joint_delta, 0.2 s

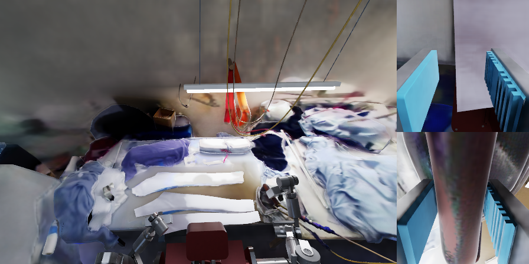R joints 143 -72 80 75 25 -115 -8, 433 -493 106, 16 4 -99, -24 97 0, 31. L joints -93 -93 145 -127 12 124 -53, 309 239 51, 21 1 -98, 10 -99 1, 31. Camera -69 24 1249, 70 -3 -71, -4 -100 0

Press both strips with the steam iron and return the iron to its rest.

R489502501491498522492469 L500500500500500500500501
